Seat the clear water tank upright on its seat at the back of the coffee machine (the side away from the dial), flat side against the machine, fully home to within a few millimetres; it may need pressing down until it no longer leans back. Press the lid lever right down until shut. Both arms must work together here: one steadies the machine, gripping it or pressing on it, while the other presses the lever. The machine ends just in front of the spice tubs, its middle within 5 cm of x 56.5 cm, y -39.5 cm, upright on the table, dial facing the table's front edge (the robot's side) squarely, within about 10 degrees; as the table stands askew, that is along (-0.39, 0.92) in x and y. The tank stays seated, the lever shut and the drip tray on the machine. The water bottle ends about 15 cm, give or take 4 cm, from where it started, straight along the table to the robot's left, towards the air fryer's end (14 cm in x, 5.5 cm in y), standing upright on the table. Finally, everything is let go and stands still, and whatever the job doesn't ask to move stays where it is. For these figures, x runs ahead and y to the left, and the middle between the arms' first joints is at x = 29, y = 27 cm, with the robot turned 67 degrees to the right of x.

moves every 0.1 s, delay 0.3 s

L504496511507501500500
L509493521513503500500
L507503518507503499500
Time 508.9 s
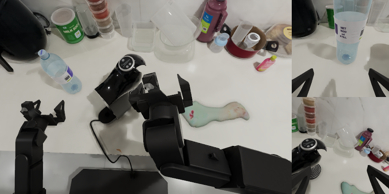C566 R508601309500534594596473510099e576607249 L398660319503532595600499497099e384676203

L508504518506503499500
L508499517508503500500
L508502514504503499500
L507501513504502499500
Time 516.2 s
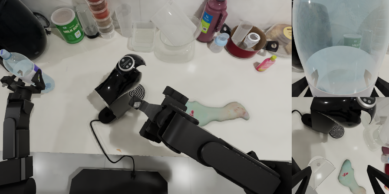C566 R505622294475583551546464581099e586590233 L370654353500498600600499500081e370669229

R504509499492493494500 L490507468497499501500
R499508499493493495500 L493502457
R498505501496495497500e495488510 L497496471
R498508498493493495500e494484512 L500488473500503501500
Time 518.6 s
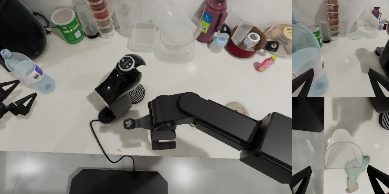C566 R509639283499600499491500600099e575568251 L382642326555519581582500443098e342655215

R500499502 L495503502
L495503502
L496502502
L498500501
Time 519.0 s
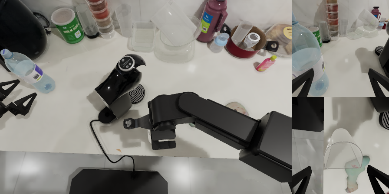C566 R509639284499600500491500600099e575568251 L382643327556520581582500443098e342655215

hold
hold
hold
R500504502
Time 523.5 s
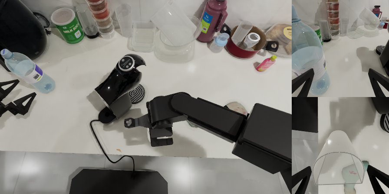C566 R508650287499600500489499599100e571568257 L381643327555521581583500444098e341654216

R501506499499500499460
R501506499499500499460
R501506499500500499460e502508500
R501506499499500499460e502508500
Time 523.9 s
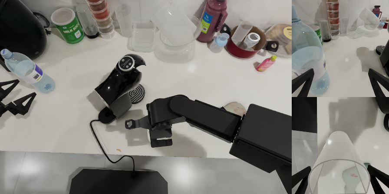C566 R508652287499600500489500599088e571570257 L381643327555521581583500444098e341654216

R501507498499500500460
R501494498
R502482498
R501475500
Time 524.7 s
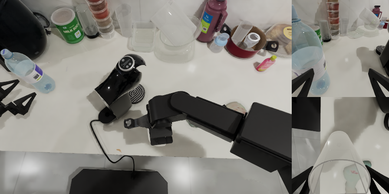C566 R508646286501600497488503599088e571568257 L381643327555521581583500444098e341654216

R502497501
R502497501
R502497501
R501498500
hold
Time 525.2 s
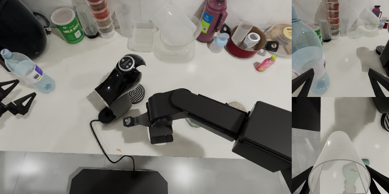C566 R508645287500600498489502599088e571567256 L381643327555521581583500444098e341654216

hold
hold
hold
hold
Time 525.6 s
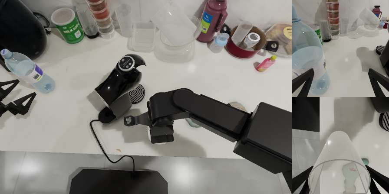C566 R508644287500600499489501599088e571567255 L381643327555521581583500444098e341654216

hold
R485500499500496500490
R471499499500493500490
R458499498500489500490
R467500497499491500490
R469502496498492500490
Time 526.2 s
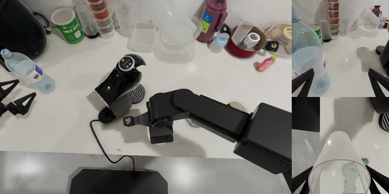C566 R505643288500600500487500599088e570566257 L381643327555521581583500444098e341654216

R466503496498492500490e469492524
R456502496499489500490e459491530
R471501498499492498490
R476500501500494499490
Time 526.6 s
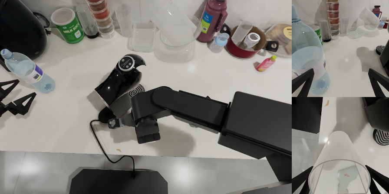C566 R493643287498600500477499597088e562565265 L381643327555521581583500444098e341654216

R470499502500493499490
R459500501500490499490
R469500502500494499490
R472500505500495500490
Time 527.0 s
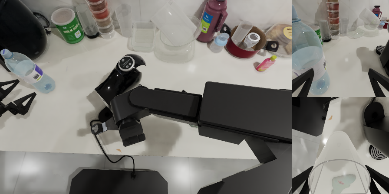C566 R481643285499600499466501594088e551564273 L381643327555521581583500444098e341654216

R467500505500493500490
R459500505500492500490
R458500508500491500490
R463502516500491500490
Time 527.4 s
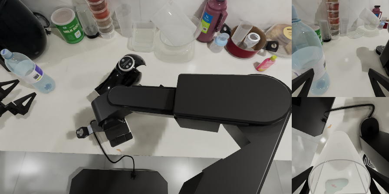C566 R471642287500600500456500590088e540563279 L381643327555521581583500444098e341654216

R474503516500495500490
R478503519500497500490
R480503522500495500490
R477505527501495500490
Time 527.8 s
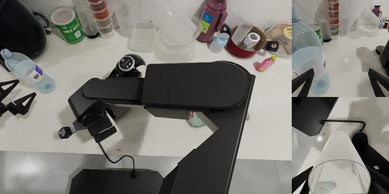C566 R458642289500600499445501584088e527562284 L381643327555521581583500444098e341654216

R479505525501496501490
R485506523500497500490
R488505520500498500490
R489505513
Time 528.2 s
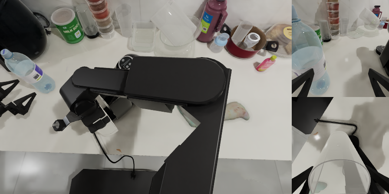C566 R453642297500600499438500578088e521564287 L381643327555521581583500444098e341654216

R490505510500499500490
R491505509
R490505509500499500490
R491504508
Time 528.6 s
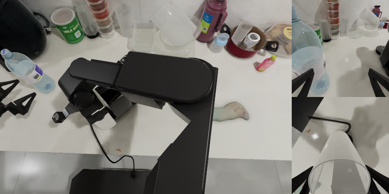C566 R451643302500600499435501576088e517565288 L381643327555521581583500444098e341654216

R492505508500498500490
R492505507
R491506506
R492506507500498500490
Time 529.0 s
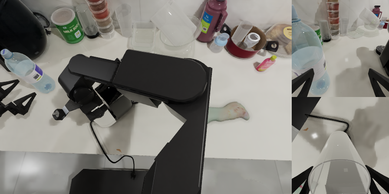C566 R450643305500600499434500575088e515567288 L381643327555521581583500444098e341654216

R493506505
R493504502
R493503501
R493503500
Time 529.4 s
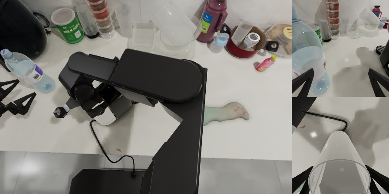C566 R450644307500600500432500574088e514568289 L381643327555521581583500444098e341654216

R493503500
R494503500
R495503500
R498501501
hold
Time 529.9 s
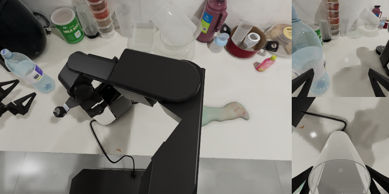C566 R448645307500600499432500573088e513568289 L381643327555521581583500444098e341654216

hold
hold
R502502502500501501490
R504504504499502501490
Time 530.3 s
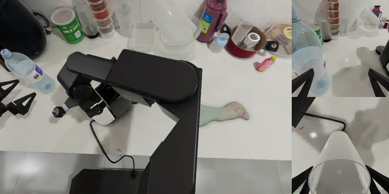C566 R448645308500600499432500574088e512569289 L381643327555521581583500444098e341654216

R505508504
R506510504
R505510503
R504508501
R504507502500502501490
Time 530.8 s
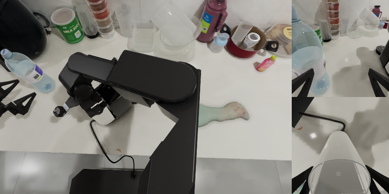C566 R448647309499600499433500574088e512571290 L381643327555521581583500444098e341654216

R503507500
R503508499498503501490
R503510499499503501490
R503512499499503501490
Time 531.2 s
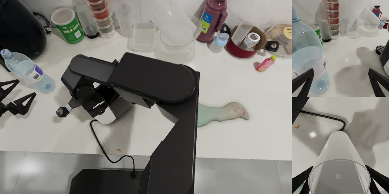C566 R449649309499600500432500574088e513573290 L381643327555521581583500444098e341654216

R503514499499503500490
R504516499499503500490
R506514500499503500490
R506515500499503500490
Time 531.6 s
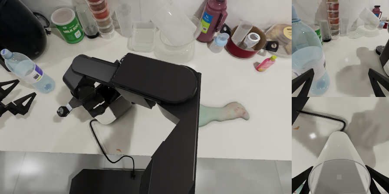C566 R449650309498600499434499575088e514574290 L381643327555521581583500444098e341654216

R506516499499503499490
R505516499499503499490
R505515499499503499490
R504509499499502500490
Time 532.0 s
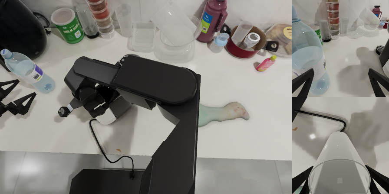C566 R449652309498600500434499575088e514575290 L381643327555521581583500444098e341654216

R504504499499501500490
R504505499499501499514
R505506499499501499513
R505505499499501499512
R505504499
R505504499
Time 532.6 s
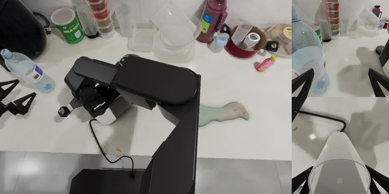C566 R448652310497600500435499576096e514575290 L381643327555521581583500444098e341654216

R505504499
R505504499
R504485499499499499500
R503465500500497499500
R508459512503497499500
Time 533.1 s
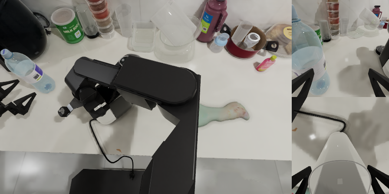C566 R449652309498600499435499576099e514574290 L381643327555521581583500444098e341654216

R513462519504497499500
R517479521
R519487522502502501500
R519489523503503501500
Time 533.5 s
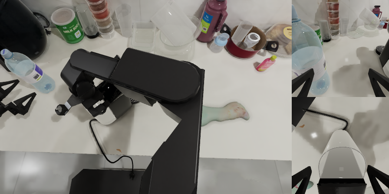C566 R451643310501600498430502572099e514569289 L381643327555521581583500444098e341654216

R515490519502503502500
R509492514501502502500
R507494511
R508496511
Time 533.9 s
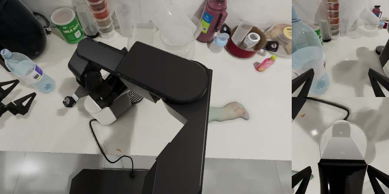C566 R458640316501600499431502572099e517568288 L381643327555521581583500444098e341654216

R508498509
R508497509e504495498
R507497508e503494498
R509495509
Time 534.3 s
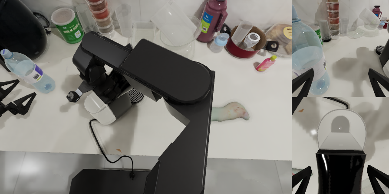C566 R460640319501600499431501572099e518568288 L381643327555521581583500444098e341654216

R510493511503502499500
R509493510
R508493509
R506493507
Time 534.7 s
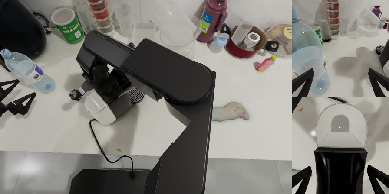C566 R461641320499600498431501573099e518568288 L381643327555521581583500444098e341654216

R504494505
R504494504
R504494504
R504494504
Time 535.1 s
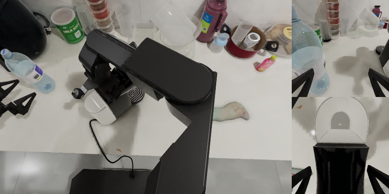C566 R463641321500600498432501573099e519568288 L381643327555521581583500444098e341654216

R503494504
R501495503
R499496502
R499498501
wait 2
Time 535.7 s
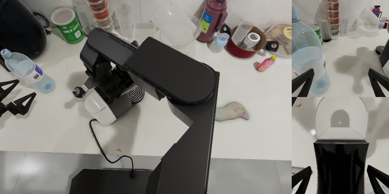C566 R464640322500600499432501574099e520568288 L381643327555521581583500444098e341654216

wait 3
R501506503
R503513506499501500500
R501519502
R500526497
R498524494
R497520495e497507502
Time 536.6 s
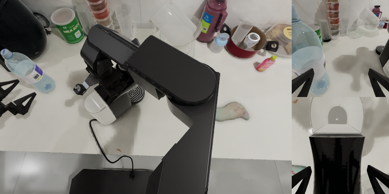C566 R465640325500600501433499574099e520569288 L381643327555521581583500444098e341654216

R498514496e496502501
R500510496
R498507496500499499460
R498507496500499499460
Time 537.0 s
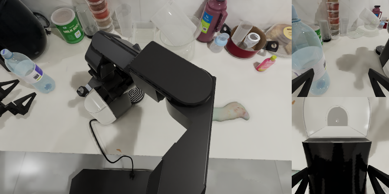C566 R464645324498600499433499574100e520573289 L381643327555521581583500444098e341654216

R498507497500500499460
R499507497500500499460
R498506497500500499460
R498500497
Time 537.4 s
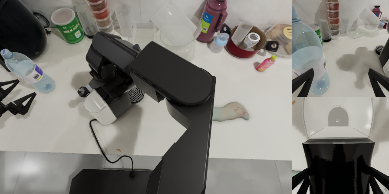C566 R464645324499600499433500574095e520573289 L381643327555521581583500444098e341654216

R499494497501500498490
R499487498
R499480498e492473496
R498481499e493476496
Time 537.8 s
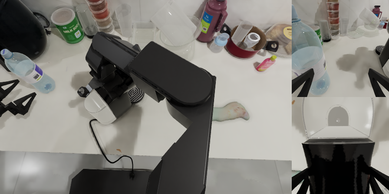C566 R464645324499600499434500576095e520571289 L381643327555521581583500444098e341654216

R496483501502498499490
R492483501502498501490
R491484501502498501490
R490484500502497501490
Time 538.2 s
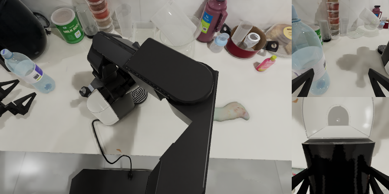C566 R467645324502600498435503576095e519568288 L381643327555521581583500444098e341654216

R490484500502497501490
R490485501503498502490
R492487502502499502490
R495492501
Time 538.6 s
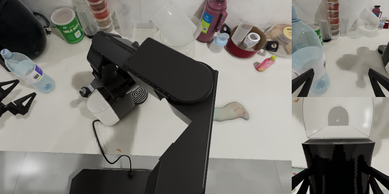C566 R467644323503600498434503575095e518567288 L381643327555521581583500444098e341654216

R496496500
R497498500
R499498500
hold
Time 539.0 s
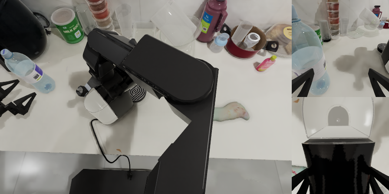C566 R465641323502600500433502574095e518565288 L381643327555521581583500444098e341654216

hold
hold
R500500504500507500490
R499500507500513500490
R502501511501515498490
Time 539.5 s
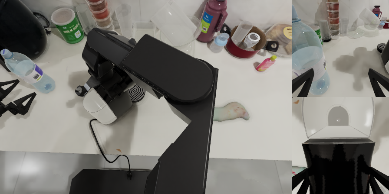C566 R465641323502600500433501574095e517564288 L381643327555521581583500444098e341654216

R506502515501516496490
R508503518501519497490
R507502519502520497490
R506501519502521497490
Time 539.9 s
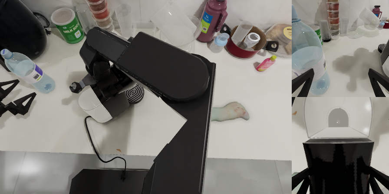C566 R462640324499600498447501585095e514561287 L381643327555521581583500444098e341654216

R506501519501521497490e500507502
R506501520502521497490e505513504
R503505519501522501490
R504507515498522502490
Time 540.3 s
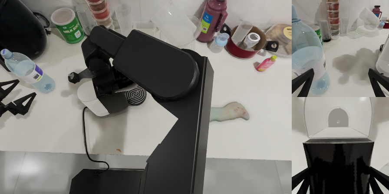C566 R461640328503600498471502596095e511559287 L381643327555521581583500444098e341654216

R506507514498522500490
R509508518500522498490e504513503
R510509519500522498490e503514504
R505509516499522500490
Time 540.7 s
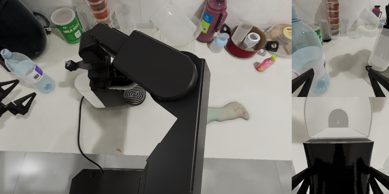C566 R459639333500600498499502600095e511561288 L381643327555521581583500444098e341654216

R501506513499521501490
R503504514500518500490 L514495499500500500487
R503504513500515500490 L528490498500499500487
R501505511500515500490 L544481495502502499493
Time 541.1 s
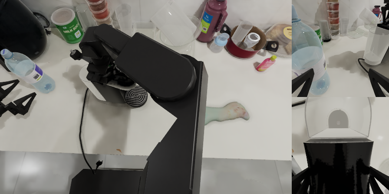C566 R460640338501600498529502596095e511564288 L381643327555521581583500444098e342655216

R501506508500509500490 L540483495504504498500
R501506507500508500490 L536483496504502499487
R502506509499513500490 L536485496502500499487
R501506511499515500490 L550479493503503498493
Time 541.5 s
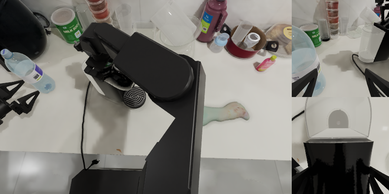C566 R460640341501600498545501590095e510564289 L390640326555522581583499444085e345657217

R502505509500509499490 L538483494503503498500
R502505510500509499490 L533483495503502498487
R503504511500513500490 L535485496502500499487
R502504512500515500490 L548479493503502498493
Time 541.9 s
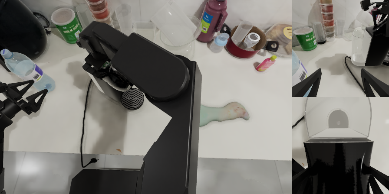C566 R460640343501600497557501582095e508565289 L400636325554521582584499445071e352661221

R503504509500510500490 L537481493504503498500
R503505509501509499490 L533481494504503498487
R503505510500513499490 L534484495502501499487
R503505511500514500490 L547479493503502497493
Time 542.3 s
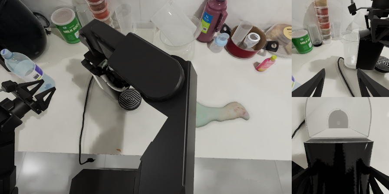C566 R459640345501600497568501574095e506565289 L412633324553521582584499446058e359665225

R503505510500509500490 L536481493503502497500
R504505510500510499490 L533482493503502498489
R503505512500515499490 L533482495502500499489
R503505512500515499490 L542478493503503497493
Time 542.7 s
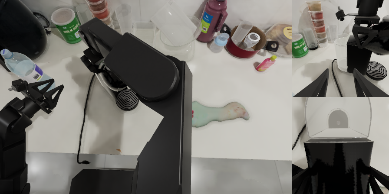C566 R459640347501600497577501564095e504566289 L422629323553521582584499446044e368667230

R502505513501516500490 L544477492504503497491
R503506515501519500490 L540480493502501498491
R505505512500513499490 L531483492502502497495
R505506512500514499490 L528481493503502497494
